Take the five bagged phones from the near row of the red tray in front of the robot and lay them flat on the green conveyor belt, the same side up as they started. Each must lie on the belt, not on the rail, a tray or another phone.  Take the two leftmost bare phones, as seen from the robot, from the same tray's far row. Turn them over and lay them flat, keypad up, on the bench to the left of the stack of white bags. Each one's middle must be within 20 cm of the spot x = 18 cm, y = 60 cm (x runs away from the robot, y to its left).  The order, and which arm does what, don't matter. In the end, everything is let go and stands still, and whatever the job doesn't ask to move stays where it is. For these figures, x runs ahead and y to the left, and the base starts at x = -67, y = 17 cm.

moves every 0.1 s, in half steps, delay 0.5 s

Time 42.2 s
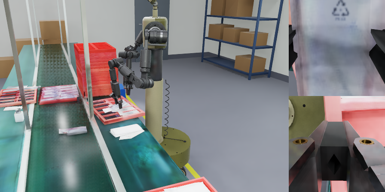C520 R465690783497596471410484458000e481618876 L452691708513599506453500588059e494627665 E500545

R500504500 L411510409494504512490
L411510409494506514490
L413510407494506514490e476478487
L413510407494506514490e472480491
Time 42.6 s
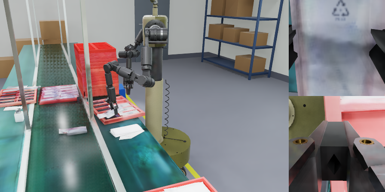C520 R465690782497596472411485458000e481616875 L443692684509599506454499589059e498618652 E500545

L411510411494506514490
L411510409494506514490
L411508409494506514490
L413508411494504514490
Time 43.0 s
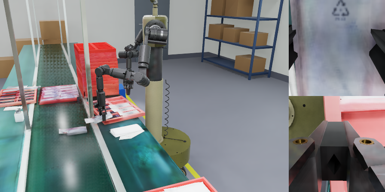C520 R465690782497596472411485458000e481616875 L424695664500600501459499591059e492612646 E500545

L428524430494504512490
L442540446494504510490
L467546473496502506490
L488548492
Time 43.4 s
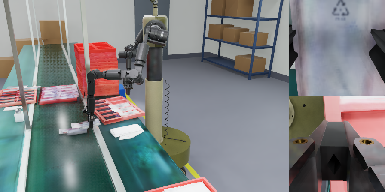C520 R465690782497596472411485458000e481616875 L405698644490599497464499593059e484607645 E500545

L498536498
Re490494502 L496520500
Re490494502 L498508500
hold
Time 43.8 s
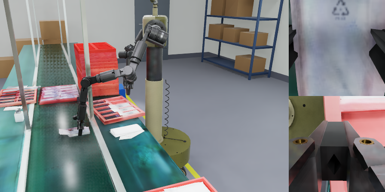C520 R465690782497596472411485458000e481616875 L392705629482598493467500594059e475602647 E500545

hold
hold
hold
L500500500500500502518
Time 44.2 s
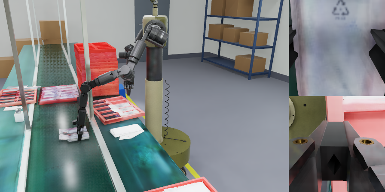C520 R466691782497596472411485457000e481616876 L391712628482598493467501594059e471602651 E500545

L500500500500500502518
L502500500500500500515
L500498500500500500506
hold
hold
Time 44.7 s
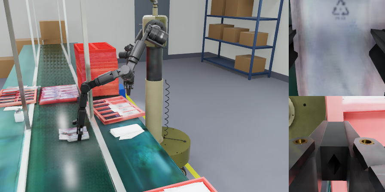C520 R465691782497596472411484457000e480616876 L390712628481598493467500595059e471602651 E500545

hold
L500484500
L500470500502500498500
L512446510504496494500
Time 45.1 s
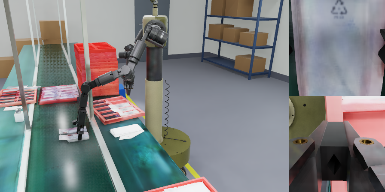C520 R465691782497596472411484457000e480615876 L390712629481598493468500595074e472602650 E500545

L523422523506492490500
L552440552506494488500
L577462577508492486500
L591480589507492482500
L589484591507490484500
L589484591507490484500
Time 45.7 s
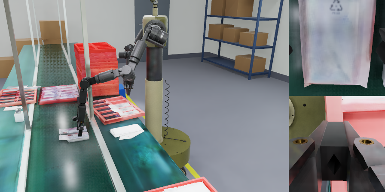C520 R465691782497596472411484457000e480615876 L392703630484599495466499594074e474602648 E500545

L591484591507492482500
L589484591505492484500
L587484591506492486500e533540535
L587484593504494490500e537542541
